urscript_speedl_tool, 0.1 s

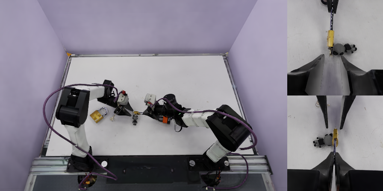R -8 867 410, -89 39 25, 26 -1 97, 4. L -88 900 430, 89 39 -24, -24 -4 -97, 27. Camera 953, -1 86 51, 100 2 0

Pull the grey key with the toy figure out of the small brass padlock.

speedl(in_tool([0.000, 0.000, 0.000, 0.00, 0.00, 0.00]), a=5) # right
rq_move(255) # right
speedl(in_tool([0.000, 0.000, 0.000, -0.01, -0.01, -0.02]), a=5) # left
rq_move(180) # left
